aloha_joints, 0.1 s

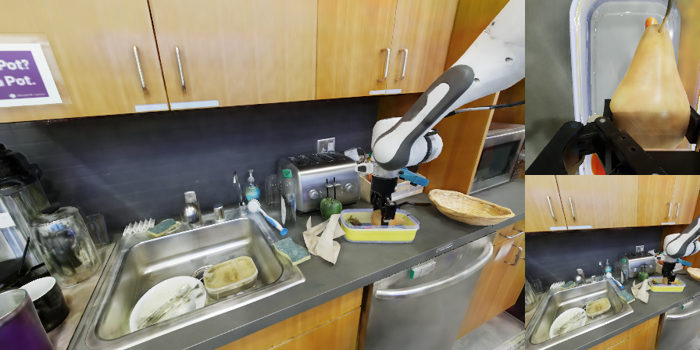R joints 9 4 -6 -144 2 144 -63, 449 28 59, -6 1 -100, -90 43 6, 61. Camera -17 600 485, 89 -30 -34, -34 -94 -6
[0.166, 0.069, -0.108, -2.506, 0.026, 2.516, -1.104, 0.70]

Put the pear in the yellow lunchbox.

[0.162, 0.096, -0.105, -2.511, 0.052, 2.562, -1.145, 0.24]
